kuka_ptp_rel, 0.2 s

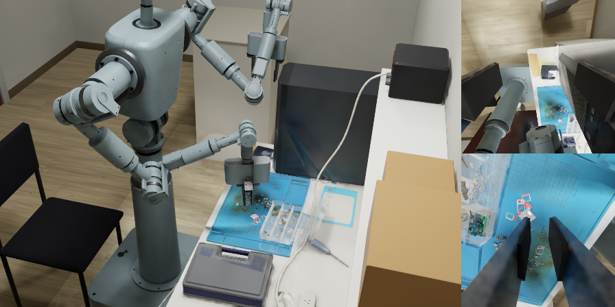R joints 123 -112 -109 -80 -11 111 90, 373 -26 71, 4 0 -100, -92 -40 -3, 20. L joints 27 103 48 120 -103 138 -1, 267 484 312, -3 -2 -100, 100 -3 -3, 88. Camera 836 -1473 1315, -28 77 -56, 94 34 0

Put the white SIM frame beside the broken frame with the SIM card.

R: PTP_REL {A1 -0.36, A2 -1.79, A3 1.54, A4 3.09, A5 -1.84, A6 -0.92, A7 14.34}
R: GRIP(19.2)
L: GRIP(87.6)
